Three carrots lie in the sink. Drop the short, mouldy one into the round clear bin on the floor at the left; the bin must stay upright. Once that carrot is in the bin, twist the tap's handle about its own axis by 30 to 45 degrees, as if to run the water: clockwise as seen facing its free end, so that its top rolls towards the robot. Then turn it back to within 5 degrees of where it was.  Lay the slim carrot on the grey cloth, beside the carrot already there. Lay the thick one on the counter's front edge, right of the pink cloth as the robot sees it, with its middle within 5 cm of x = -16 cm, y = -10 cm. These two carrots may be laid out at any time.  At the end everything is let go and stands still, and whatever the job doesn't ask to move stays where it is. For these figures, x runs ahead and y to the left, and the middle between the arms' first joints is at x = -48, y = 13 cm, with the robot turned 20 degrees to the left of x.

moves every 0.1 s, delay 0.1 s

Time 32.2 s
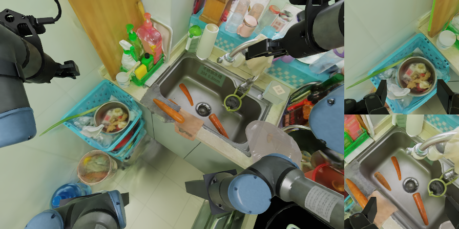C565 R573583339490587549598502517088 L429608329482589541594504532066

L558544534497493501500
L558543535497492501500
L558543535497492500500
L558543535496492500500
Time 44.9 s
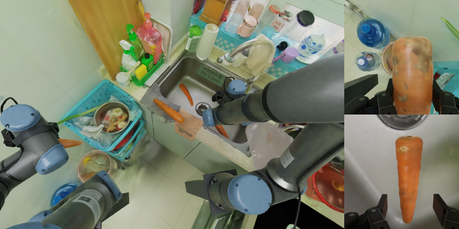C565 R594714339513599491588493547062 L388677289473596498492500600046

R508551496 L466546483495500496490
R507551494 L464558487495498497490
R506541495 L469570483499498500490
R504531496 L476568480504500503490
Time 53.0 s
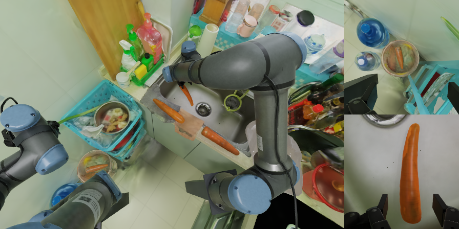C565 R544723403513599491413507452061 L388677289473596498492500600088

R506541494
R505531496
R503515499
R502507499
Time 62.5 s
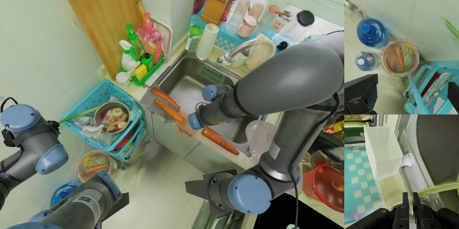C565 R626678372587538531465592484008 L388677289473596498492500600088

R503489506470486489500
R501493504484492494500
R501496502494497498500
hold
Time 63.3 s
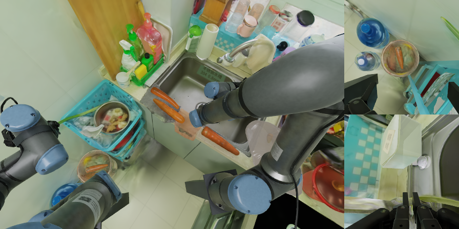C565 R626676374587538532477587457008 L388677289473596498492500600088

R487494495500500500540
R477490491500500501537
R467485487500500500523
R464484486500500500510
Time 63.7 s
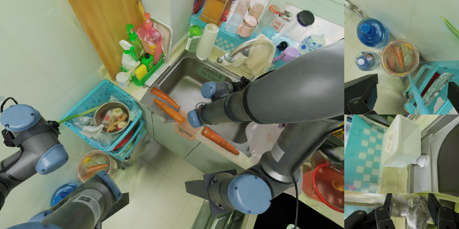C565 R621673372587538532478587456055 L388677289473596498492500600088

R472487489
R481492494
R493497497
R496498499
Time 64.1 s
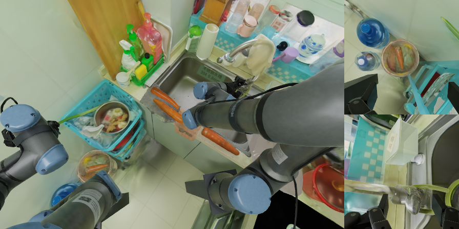C565 R611669368587538532478587457060 L388677289473596498492500600088

hold
hold
hold
hold
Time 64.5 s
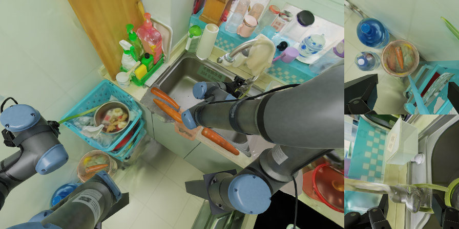C565 R611669368587538532478587457060 L388677289473596498492500600088

hold
hold
hold
hold
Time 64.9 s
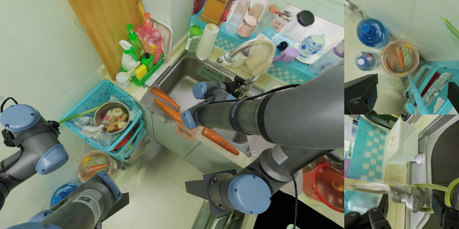C565 R611669368587538532478587457060 L388677289473596498492500600088

hold
hold
hold
hold
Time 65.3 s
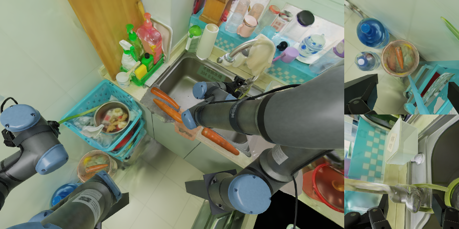C565 R611669368587538532478587457060 L388677289473596498492500600088

hold
hold
hold
hold
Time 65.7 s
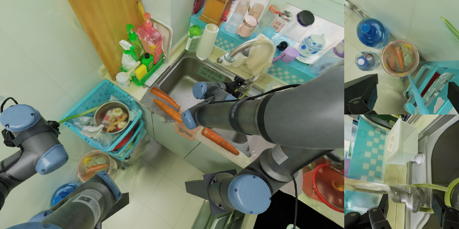C565 R611669368587538532478587457060 L388677289473596498492500600088

done
